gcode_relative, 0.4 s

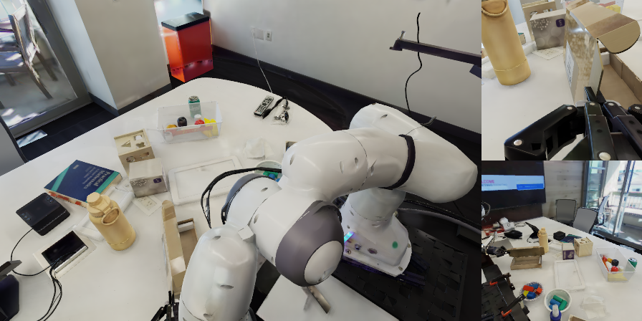R 332 449 111, 78 -59 -20, -62 -77 -18, 3. Camera 34 516 904, 42 -55 -72, -80 -61 0

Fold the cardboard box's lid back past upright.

G91 G1 X13.4 Y16.4 Z1.2 A-16.0 B15.3 C5.1 S0.0
